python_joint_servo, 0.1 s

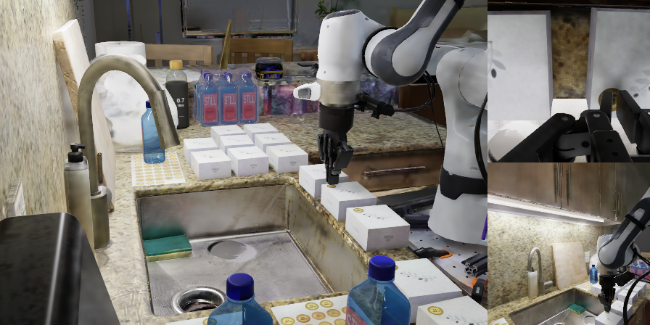R joints -15 -31 -14 -174 -12 144 -8, 265 -124 65, 0 0 -100, 15 99 0, 5. Camera 875 772 459, -39 -87 -32, -91 41 0
arm.servo_j([-0.265, -0.535, -0.240, -3.038, -0.202, 2.513, -0.136])
arm.gripper.move(0.005)

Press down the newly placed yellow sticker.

arm.servo_j([-0.266, -0.505, -0.235, -3.040, -0.208, 2.536, -0.129])
